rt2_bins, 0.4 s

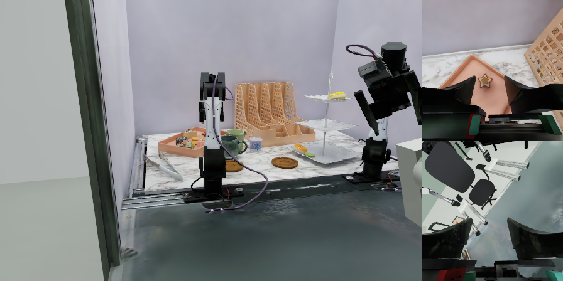R -282 -91 297, -76 56 -34, 65 61 -45, 88. L 621 185 103, 92 -11 -37, -12 -99 0, 72. Camera -875 492 478, 93 -19 -30, -20 -98 0

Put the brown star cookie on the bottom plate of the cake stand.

0 128 128 128 128 128 128 0 128 128 128 128 129 128 45
